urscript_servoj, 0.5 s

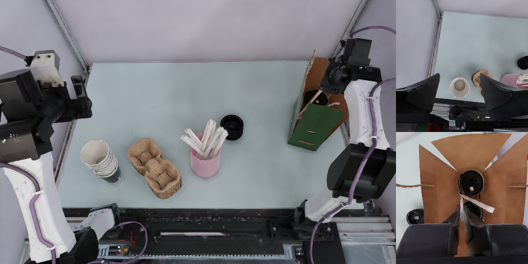R joints -13 93 92 -46 -2 9, 414 -388 251, 67 -12 -73, -31 -94 -13, 6. L joints 14 62 99 -69 6 5, 240 350 405, 85 9 -52, 10 -99 0, 83. Camera -171 7 957, 50 3 -86, 1 -100 -3
servoj([-0.2235, 1.6266, 1.6009, -0.7972, -0.0373, 0.1551]) # right
rq_move(238) # right
servoj([0.2440, 1.0787, 1.7226, -1.1979, 0.1105, 0.0815]) # left
rq_move(3) # left

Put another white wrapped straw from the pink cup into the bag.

servoj([-0.2221, 1.6382, 1.5506, -0.7364, -0.0379, 0.1539]) # right
rq_move(193) # right
rq_move(0) # left
